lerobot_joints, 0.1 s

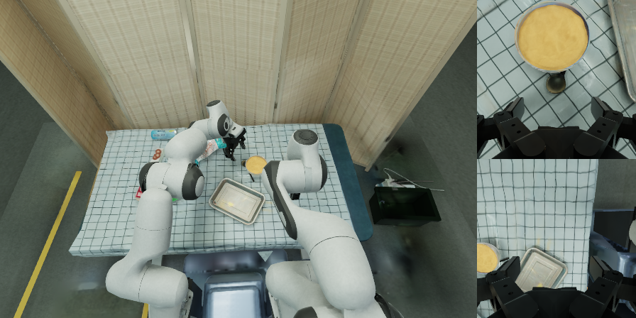R joints 1 -41 1 -153 -1 113 45, 337 -244 316, 2 -2 -100, -100 -3 -2, 85. L joints -12 51 -9 -73 -18 116 72, 657 -45 77, -24 -33 -91, -82 58 0, 85. Camera -138 -46 1253, 54 0 -84, -2 -100 -1
{"right_j1.pos": 0.6, "right_j2.pos": -41.0, "right_j3.pos": 0.9, "right_j4.pos": -152.5, "right_j5.pos": -0.8, "right_j6.pos": 112.8, "right_j7.pos": 45.0, "right_grip.pos": 100, "left_j1.pos": -11.7, "left_j2.pos": 51.3, "left_j3.pos": -8.5, "left_j4.pos": -73.5, "left_j5.pos": -18.3, "left_j6.pos": 115.6, "left_j7.pos": 72.2, "left_grip.pos": 100}

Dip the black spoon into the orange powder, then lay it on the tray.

{"right_j1.pos": 0.6, "right_j2.pos": -41.0, "right_j3.pos": 0.9, "right_j4.pos": -152.5, "right_j5.pos": -0.8, "right_j6.pos": 112.8, "right_j7.pos": 45.0, "right_grip.pos": 100, "left_j1.pos": -12.6, "left_j2.pos": 51.4, "left_j3.pos": -8.3, "left_j4.pos": -74.6, "left_j5.pos": -17.9, "left_j6.pos": 117.2, "left_j7.pos": 71.6, "left_grip.pos": 59}
